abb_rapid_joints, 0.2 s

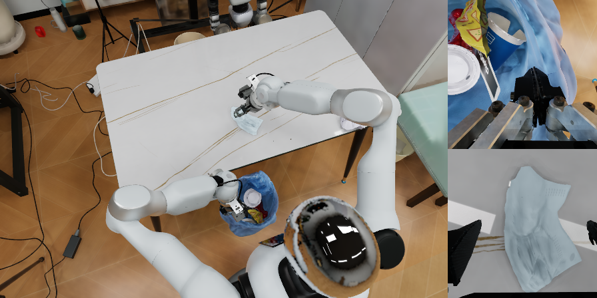R joints -118 -72 59 76 154 -31 14, 686 -136 830, 42 10 -90, 25 -97 1, 98. L joints -31 -61 91 -108 1 2 52, 331 41 629, -7 -12 -99, -26 96 -10, 4. Camera -30 214 1936, 45 -16 -88, -34 -94 0
T_ROB_R: MoveAbsJ [-117.9,-71.8,59.4,75.9,154.0,-31.2,13.8], vmax, fine, tool0;
T_ROB_R: g_MoveTo 98.2;
T_ROB_L: MoveAbsJ [-31.2,-61.4,91.3,-107.6,0.6,2.3,52.5], vmax, fine, tool0;
T_ROB_L: g_MoveTo 3.9;

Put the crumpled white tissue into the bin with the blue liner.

T_ROB_R: MoveAbsJ [-118.1,-71.8,59.5,75.2,154.0,-31.5,13.4], vmax, fine, tool0;
T_ROB_R: g_MoveTo 97.2;
T_ROB_L: g_MoveTo 0.0;
